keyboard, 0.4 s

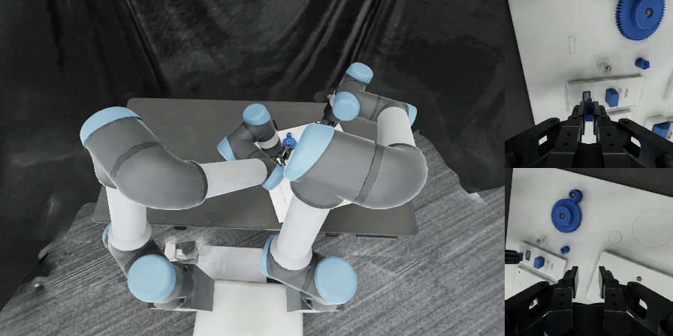R 240 936 620, -26 95 -15, 80 30 52, 25. L 90 988 522, 33 94 -12, 92 -29 27, 9. Camera 1046, -2 89 46, 100 2 0

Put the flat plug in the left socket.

R> r4 s11 i15 q14 j6 x1 L> x9
